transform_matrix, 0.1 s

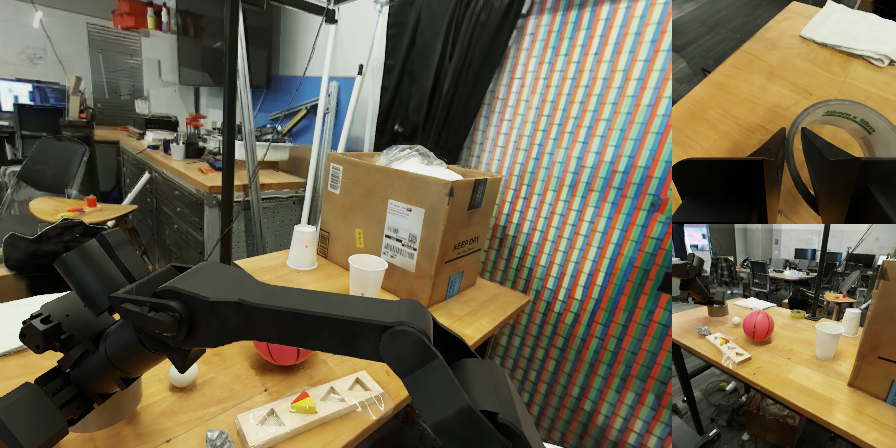R 540 346 72, 61 39 -69, 54 -84 0, 11. Camera 109 368 412, 68 -67 -29, -67 -73 11
matrix: 0.579 0.538 0.613 0.540 0.367 -0.843 0.392 0.346 0.728 -0.002 -0.686 0.072; gripper: 0.011

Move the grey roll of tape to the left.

matrix: 0.576 0.536 0.618 0.539 0.367 -0.844 0.391 0.349 0.731 0.001 -0.682 0.072; gripper: 0.005
